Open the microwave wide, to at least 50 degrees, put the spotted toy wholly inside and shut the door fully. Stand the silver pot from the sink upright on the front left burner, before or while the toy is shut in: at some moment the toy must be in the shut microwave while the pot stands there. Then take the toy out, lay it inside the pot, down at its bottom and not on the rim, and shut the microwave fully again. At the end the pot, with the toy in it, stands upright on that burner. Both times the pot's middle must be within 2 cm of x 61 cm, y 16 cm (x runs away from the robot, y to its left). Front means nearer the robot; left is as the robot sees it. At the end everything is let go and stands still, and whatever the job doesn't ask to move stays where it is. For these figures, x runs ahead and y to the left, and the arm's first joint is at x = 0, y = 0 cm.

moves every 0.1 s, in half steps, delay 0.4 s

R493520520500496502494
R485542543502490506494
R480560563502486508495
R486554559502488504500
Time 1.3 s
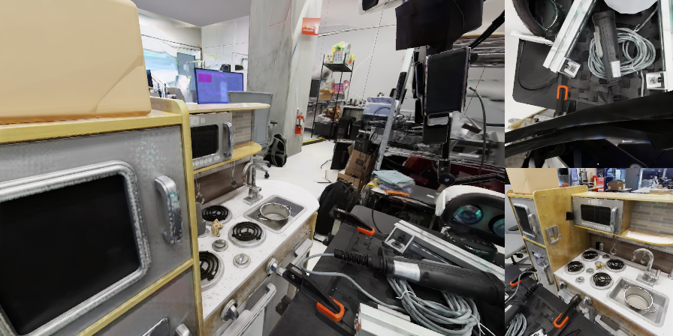C521 R561511324530595502452517414089e640416263

R486556563500488504495
R482556567500486504495
R479562575502484506500
R484552563500488504500
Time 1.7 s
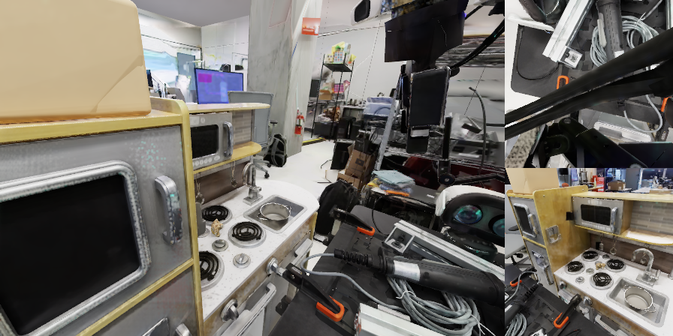C521 R559516329527596504454517413083e638414265

R484556565500488504493
R480558569500486506493
R477562577500484506495
R484552563500488504500
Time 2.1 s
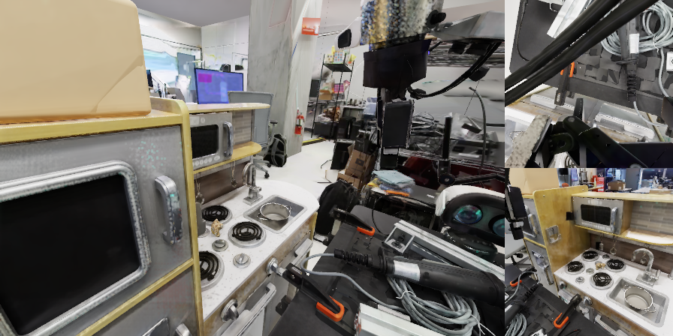C521 R556524337523597507459516410077e630410270

R482554565500488504495
R478556571500488506495
R473558581500486506495
R478548571500488504500
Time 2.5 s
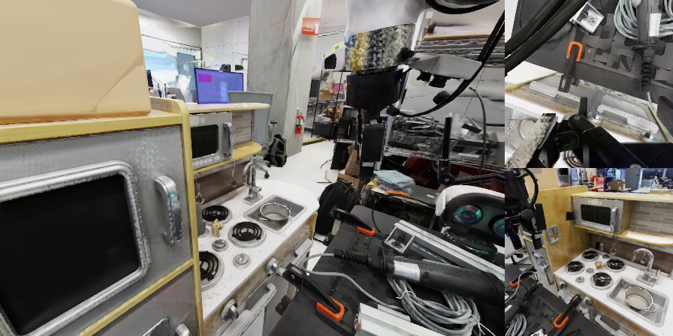C521 R553532345520598509464515408070e622407277

R476552573500488504494
R473556577500488504494
R469562585500488506494
R476552573500490504500
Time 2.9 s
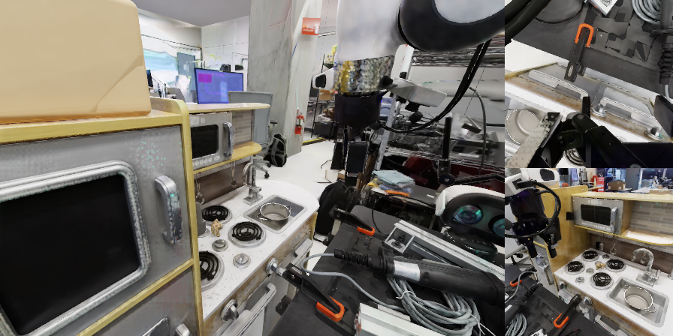C521 R551541354515598510469514406065e612405287

R475554575500490504494
R473556579500490504494
R469560587500488504495
R477550575500490504500
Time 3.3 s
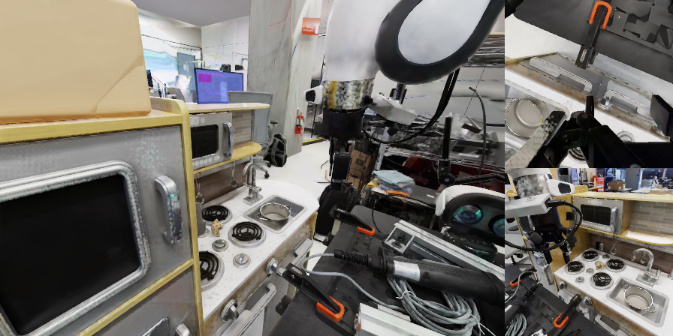C521 R548548362512599511472514405059e604405296

R475554577500490504495
R473556581500490504495
R469560589500490506500
R475550577502492504500
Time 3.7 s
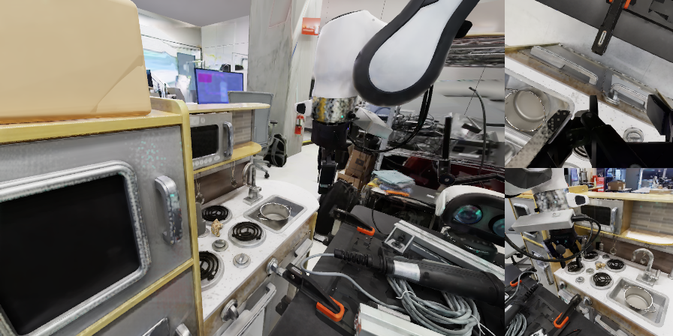C521 R545555370509599511476513404053e595407307

R475554579500492504494
R473554581500492504494
R469556589500492504495
R473548577500494504500
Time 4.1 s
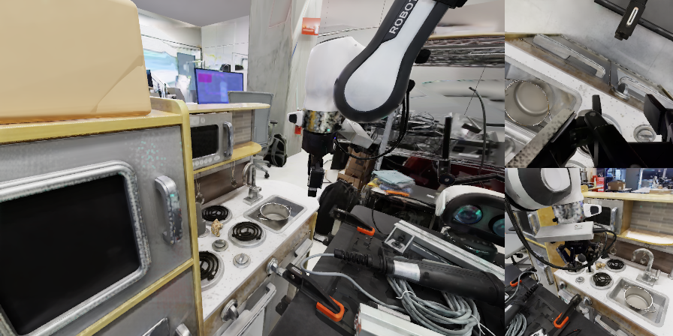C521 R541562380507599511479512403048e588411317

R469552577500496506495
R465554577500496506495
R461558583498496506500
R466548571498496506500
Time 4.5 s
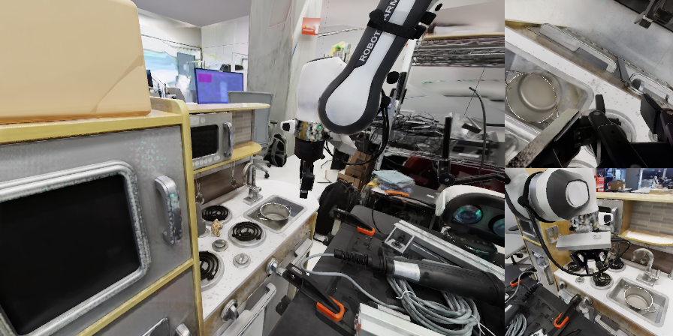C521 R539569389505599511481511402042e583417327

R464554573498496506494
R465558575498496506494
R461562581498496508495
R466552569500496506500
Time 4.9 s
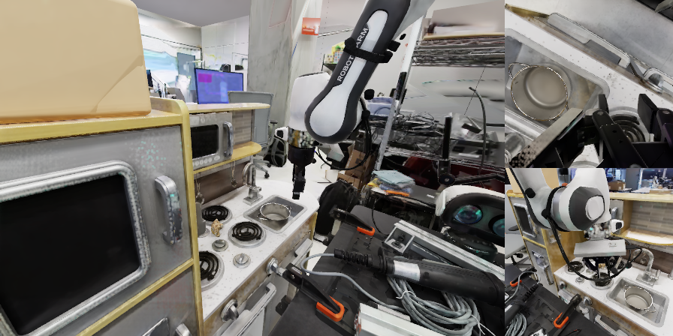C521 R536576399504599511483511402036e579424335

R468560569500496506500
R466564569498498506500
R464568571498498508500
R468560563498498506500
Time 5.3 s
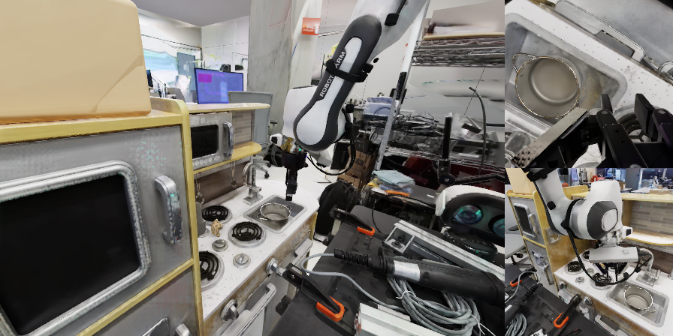C521 R533583408502599510484510402030e577432343

R474560555498498506500
R478554545
R479550537
R481542533
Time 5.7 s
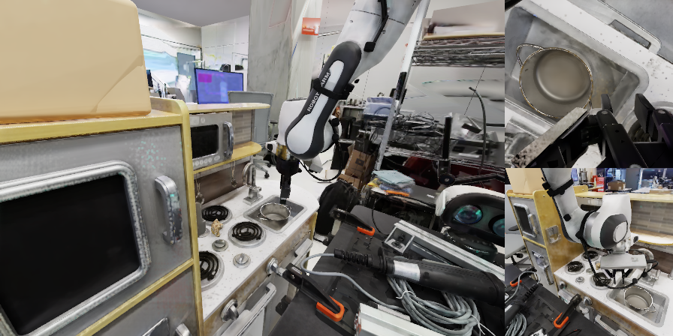C521 R530592415500600509484509402030e575441350

R483536529
R485528525
R487524522
R487520520
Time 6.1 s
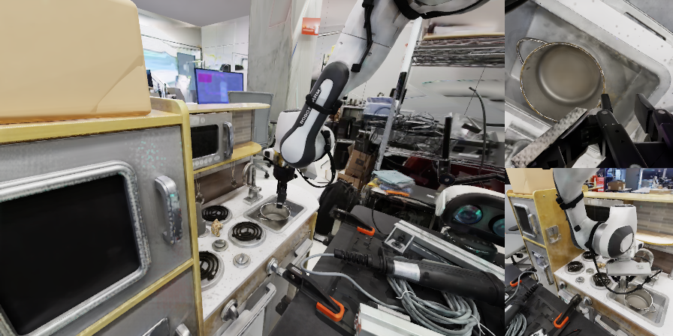C521 R528599420499600509485509402030e574449355

R489518520
R489518520
R491514518
R493510516
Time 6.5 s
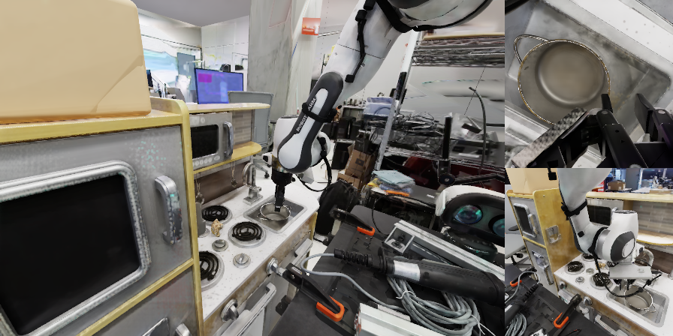C521 R527604422499600509485509402030e573453357

R492506514
R492502512
R492500510
R494500508
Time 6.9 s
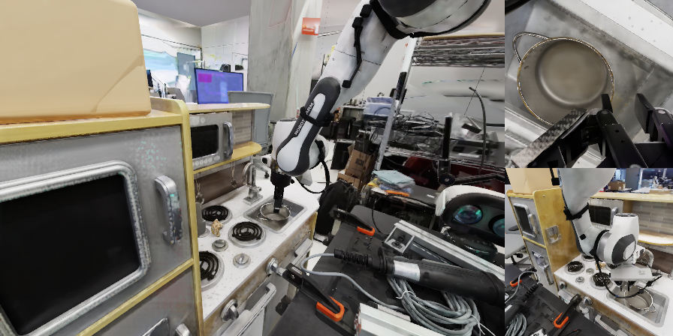C521 R526606423499600509485509402030e572456358

R496502504
hold
hold
hold
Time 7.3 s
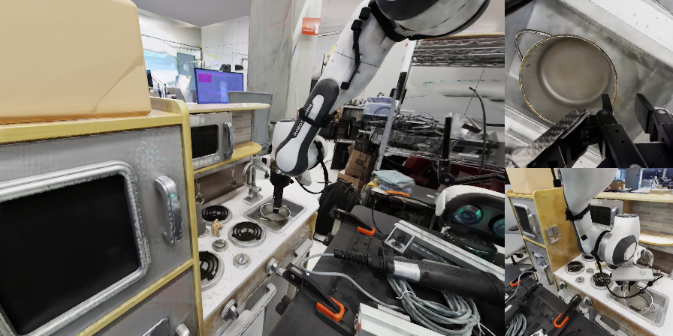C521 R526606425498600509485509402030e572457358

hold
hold
hold
hold
